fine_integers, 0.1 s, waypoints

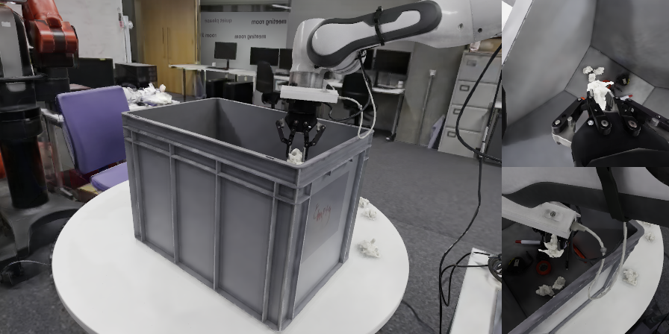R 599 145 352, -10 22 -97, 86 50 2, 33. Camera 185 886 649, 56 -74 -37, -78 -62 5
59925,14507,35199,-14581,-25468,-2112,3256

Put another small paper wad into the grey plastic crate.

60332,16662,29650,-15928,-25097,-2185,2
